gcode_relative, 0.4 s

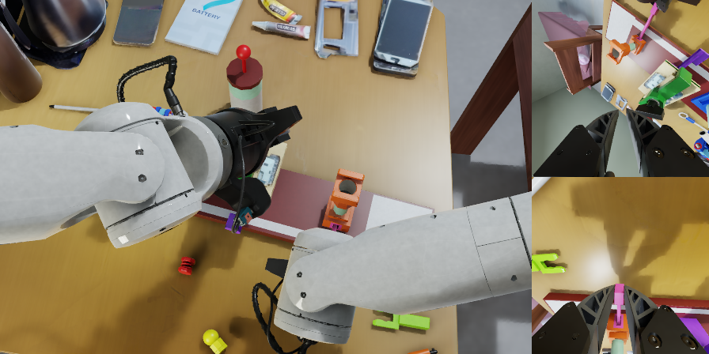R 306 -19 31, 29 -7 -95, 17 98 -2, 12. L 419 68 234, 59 -39 -71, -21 77 -60, 22. Camera 92 42 834, 40 4 -91, 11 -99 0

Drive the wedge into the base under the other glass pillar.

T1 G91 G1 X6.9 Y-1.1 Z0.0 A0.0 B0.0 C0.0 S0.0
T2 G91 G1 X0.0 Y0.0 Z0.0 A0.0 B0.0 C0.0 S22.2
